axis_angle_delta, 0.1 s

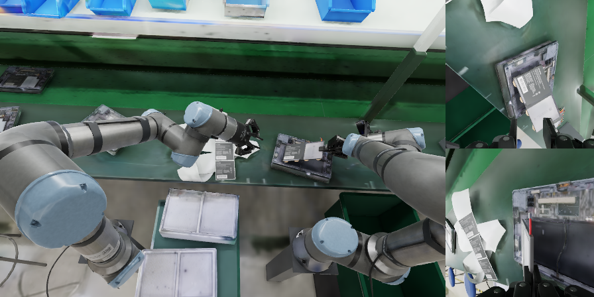R 364 -439 134, 22 75 -62, -17 -60 -78, 5. L 322 -161 220, 19 -69 -70, 80 -31 52, 30. Camera -193 -28 975, 54 0 -84, 4 -100 3

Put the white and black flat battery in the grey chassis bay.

right position: -0.1 -0.1 -1.1; rotation: 0.12 0.06 -0.99 0.2; gripper: 0.0
left position: 0.0 0.0 0.0; rotation: 0.56 0.04 -0.83 0.1; gripper: 3.0
